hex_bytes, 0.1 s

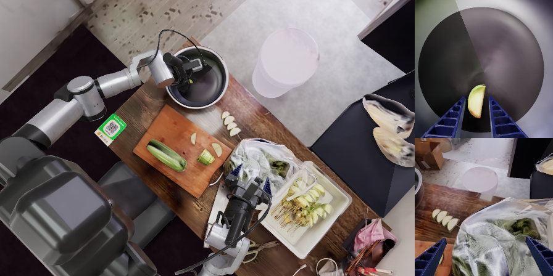R 165 1093 -57, 38 57 73, 88 1 -47, 103. L -85 1300 326, 34 94 8, 37 -6 -93, 33. Camera 1325, 0 100 6, 100 0 0

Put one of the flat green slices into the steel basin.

80080080080080080000082987D72F83E840793AB5
